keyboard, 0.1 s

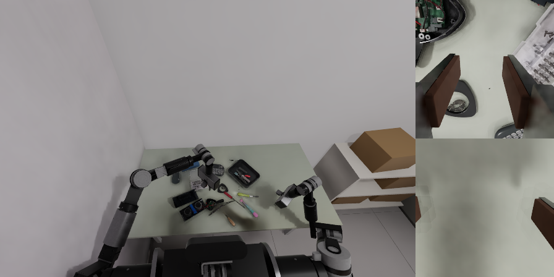R 469 1106 464, -3 97 23, 72 -14 68, 74. L 6 1043 520, -2 100 -2, -71 0 70, 29. Camera 1152, 0 74 67, 100 0 0

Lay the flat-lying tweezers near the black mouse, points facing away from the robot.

L> d4 r1 s10 e3 x1
